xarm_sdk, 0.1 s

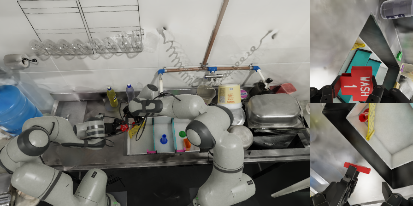R 492 162 141, -12 46 -88, -65 -70 -28, 88. L 494 217 63, 38 -67 -64, 42 -49 76, 60. Camera -122 16 1250, 56 -3 -83, -5 -100 0
right.set_servo_cartesian([492.1, 161.6, 141.1, -162.1, 22.7, -35.6])
right.set_gripper_position(844)
left.set_servo_cartesian([493.9, 216.7, 62.8, 129.9, 5.3, 34.3])
left.set_gripper_position(580)

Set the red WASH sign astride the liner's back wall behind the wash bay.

right.set_servo_cartesian([503.2, 171.0, 132.8, -169.7, 24.3, -41.1])
right.set_gripper_position(850)
left.set_servo_cartesian([496.6, 215.8, 65.5, 129.5, 5.0, 34.1])
left.set_gripper_position(195)
